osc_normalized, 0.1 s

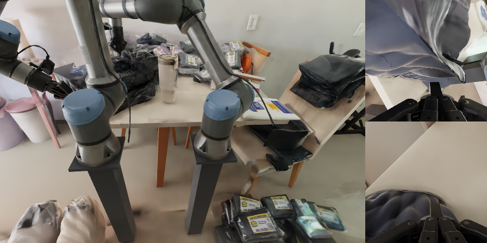R 677 242 180, 4 5 -100, 74 -67 -1, 0. L 233 353 111, 8 -79 -61, -42 -58 70, 0. Camera -474 -13 497, 80 -13 -59, -12 -99 6

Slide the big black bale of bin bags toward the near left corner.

[0.003, -0.004, 0.000, 0.000, 0.000, 0.000, 0.99, 0.003, -0.004, 0.001, 0.000, 0.000, 0.000, 1.00]
